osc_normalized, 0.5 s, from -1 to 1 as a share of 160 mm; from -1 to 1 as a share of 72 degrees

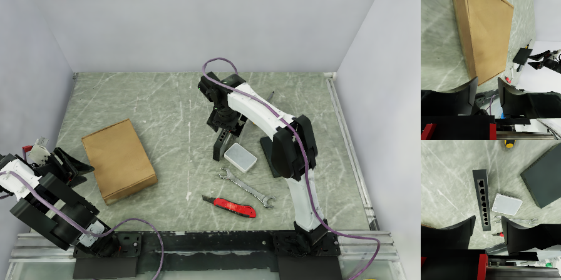R 356 -68 117, 27 -19 -94, -47 -88 5, 65. L 195 379 132, 63 -41 -65, 33 -62 71, 51. Camera -189 2 958, 52 -1 -85, -1 -100 1

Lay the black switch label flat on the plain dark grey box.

[-0.003, 0.000, -0.132, 0.002, 0.000, -0.002, -0.46, -0.003, 0.003, -0.004, 0.001, 0.002, 0.000, -0.14]
